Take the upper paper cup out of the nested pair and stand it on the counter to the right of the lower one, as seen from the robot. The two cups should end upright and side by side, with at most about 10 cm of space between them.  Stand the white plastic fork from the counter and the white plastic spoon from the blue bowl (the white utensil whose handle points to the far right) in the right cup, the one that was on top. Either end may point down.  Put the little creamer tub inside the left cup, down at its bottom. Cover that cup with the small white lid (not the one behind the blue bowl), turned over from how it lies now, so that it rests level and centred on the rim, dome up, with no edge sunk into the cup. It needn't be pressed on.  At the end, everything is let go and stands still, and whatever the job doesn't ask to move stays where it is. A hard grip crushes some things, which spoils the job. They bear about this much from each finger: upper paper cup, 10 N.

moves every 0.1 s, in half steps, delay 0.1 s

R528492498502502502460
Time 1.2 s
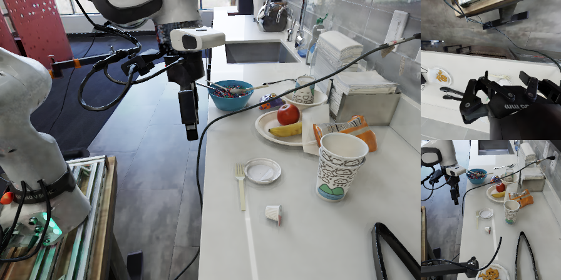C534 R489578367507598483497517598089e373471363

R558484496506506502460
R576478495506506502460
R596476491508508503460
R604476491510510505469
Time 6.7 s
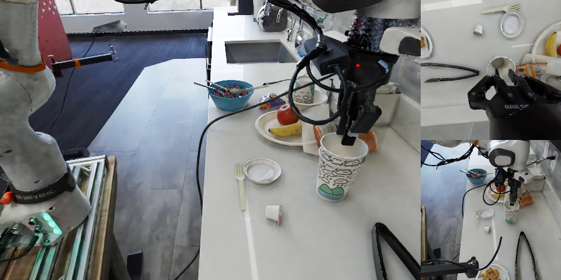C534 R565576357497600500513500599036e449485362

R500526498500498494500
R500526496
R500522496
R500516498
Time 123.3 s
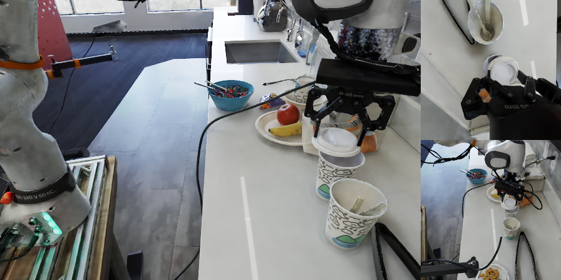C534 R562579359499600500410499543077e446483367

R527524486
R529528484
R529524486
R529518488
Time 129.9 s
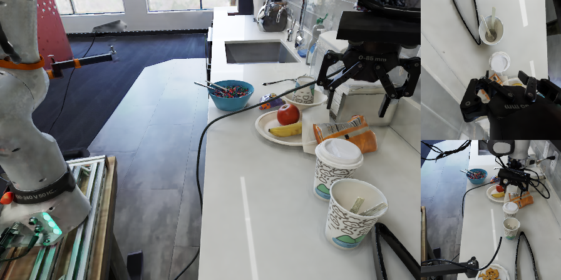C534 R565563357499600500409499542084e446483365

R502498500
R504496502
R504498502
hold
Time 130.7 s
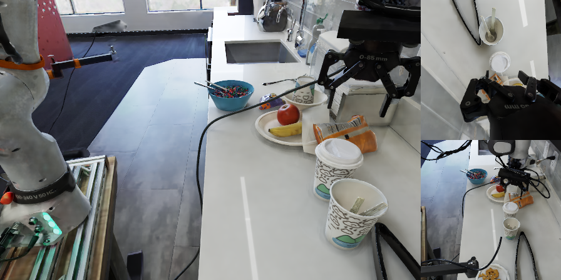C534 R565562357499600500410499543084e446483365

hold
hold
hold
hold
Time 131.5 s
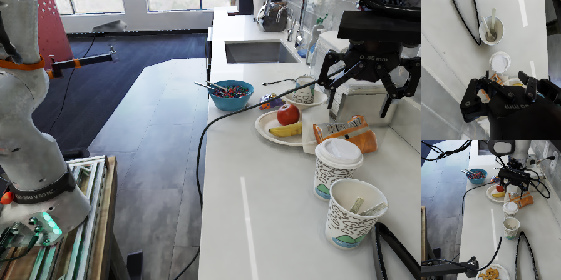C534 R565563357499600500410499543084e447483365

hold
hold
hold
hold
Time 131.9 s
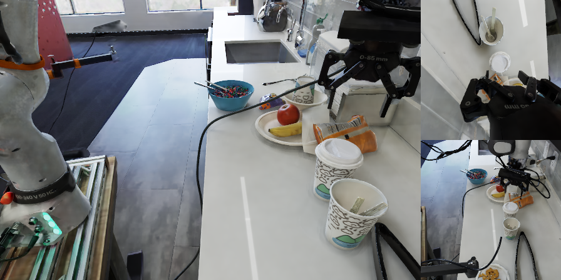C534 R565563357499600500410499543084e447483365

done
